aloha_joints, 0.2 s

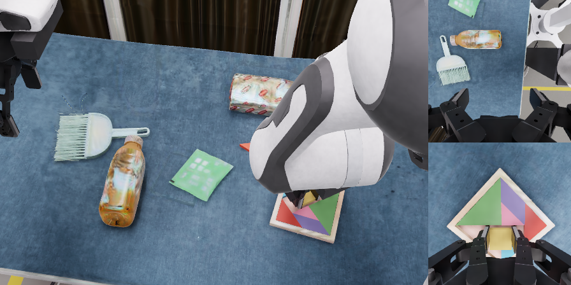R joints 6 13 4 -152 -3 164 113, 409 -171 29, -1 0 -100, -58 81 0, 30. L joints 1 -40 0 -154 -1 112 44, 321 254 296, -4 -2 -100, -100 -5 4, 85. Camera -90 -79 820, 60 10 -80, 16 -99 0
[0.014, -0.701, 0.007, -2.694, -0.015, 1.950, 0.767, 1.00, 0.105, 0.221, 0.070, -2.651, -0.060, 2.863, 1.972, 0.35]

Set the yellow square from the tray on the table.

[0.014, -0.701, 0.007, -2.694, -0.015, 1.950, 0.767, 1.00, 0.084, 0.109, 0.108, -2.709, -0.043, 2.816, 1.811, 0.00]
